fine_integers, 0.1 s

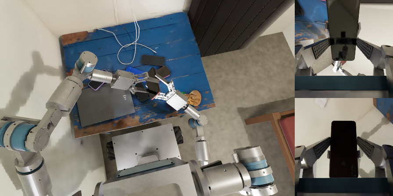R 481 -114 324, 70 65 30, -24 61 -75, 75. L 444 -111 338, -14 -78 -61, 24 -62 75, 75. Camera 178 -27 1209, 24 -5 -97, -22 -98 0
48087,-11389,32351,-9338,8603,-1448,7541,44356,-11130,33796,22289,1980,-2885,7518

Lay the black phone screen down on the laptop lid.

48089,-11397,32384,-9346,8601,-1459,6728,44380,-11138,33759,22262,2064,-2846,9340
